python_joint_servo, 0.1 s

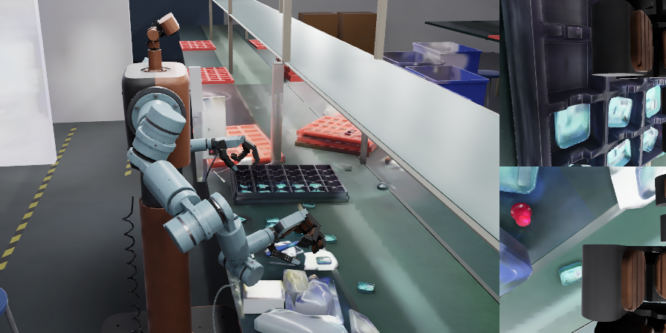R joints 151 -29 -41 95 -100 -65 -61, 405 -356 55, 46 -44 -77, -88 -33 -34, 58, tips -73 -69 112, -85 -134 118, -64 -151 116, -14 -82 62, 5 -92 54. L joints -61 -51 -53 119 -71 45 -131, 300 244 112, 13 -29 -95, 98 20 7, 57, tips -73 73 108, -83 140 115, -59 151 113, -12 83 61, 8 92 53. Camera 40 -1768 853, 13 93 -34, 99 -14 0
right.servo_j([2.642, -0.504, -0.711, 1.659, -1.742, -1.130, -1.073])
right.gripper.move(0.058)
right.move_thumb(-0.073, -0.069, 0.112)
right.move_index(-0.085, -0.134, 0.118)
right.move_middle(-0.064, -0.151, 0.116)
right.move_ring(-0.014, -0.082, 0.062)
right.move_little(0.005, -0.092, 0.054)
left.servo_j([-1.071, -0.886, -0.929, 2.082, -1.245, 0.782, -2.283])
left.gripper.move(0.057)
left.move_thumb(-0.073, 0.073, 0.108)
left.move_index(-0.083, 0.140, 0.115)
left.move_middle(-0.059, 0.151, 0.113)
left.move_ring(-0.012, 0.083, 0.061)
left.move_little(0.008, 0.092, 0.053)

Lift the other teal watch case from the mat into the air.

right.servo_j([2.629, -0.456, -0.719, 1.705, -1.667, -1.133, -0.984])
right.gripper.move(0.060)
right.move_ring(-0.014, -0.081, 0.062)
left.gripper.move(0.060)
left.move_thumb(-0.073, 0.074, 0.108)
left.move_index(-0.082, 0.140, 0.115)
left.move_middle(-0.059, 0.150, 0.113)
